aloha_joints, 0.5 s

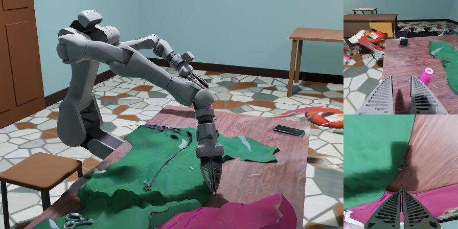R joints 26 -21 -137 -55 -2 -13 60, 711 -403 53, 29 -54 -79, 88 48 0, 4. L joints 127 41 -65 -134 -62 50 -16, 422 472 168, 81 -11 -58, -14 -99 0, 48. Camera 1014 -1666 808, -32 88 -34, 94 34 0
[2.211, 0.718, -1.140, -2.338, -1.078, 0.875, -0.273, 0.40, 0.454, -0.374, -2.393, -0.955, -0.028, -0.229, 1.054, 0.03]

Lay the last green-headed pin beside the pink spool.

[2.211, 0.718, -1.140, -2.338, -1.078, 0.875, -0.273, 0.41, 0.456, -0.374, -2.399, -0.954, -0.029, -0.236, 1.057, 0.00]
